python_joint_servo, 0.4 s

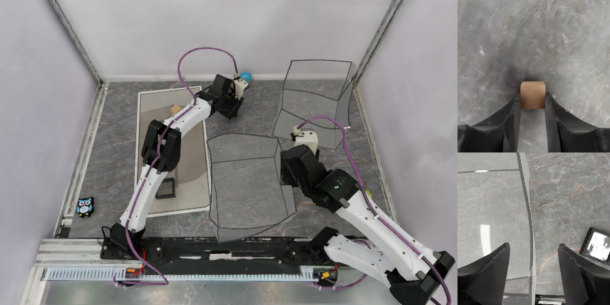R joints 42 51 54 -52 28 28, 206 -200 195, 73 5 -68, 8 -100 1, 53. L joints -28 148 129 -27 9 10, 551 -13 26, 51 -46 -73, -67 -75 0, 24. Camera -167 -24 966, 49 2 -87, 3 -100 -1
right.servo_j([0.737, 0.897, 0.941, -0.915, 0.481, 0.486])
right.gripper.move(0.053)
left.servo_j([-0.492, 2.591, 2.251, -0.479, 0.159, 0.179])
left.gripper.move(0.024)

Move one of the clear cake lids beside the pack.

right.servo_j([0.747, 0.859, 0.731, -0.737, 0.479, 0.484])
right.gripper.move(0.054)
left.servo_j([-0.491, 2.589, 2.266, -0.530, 0.161, 0.177])
left.gripper.move(0.000)
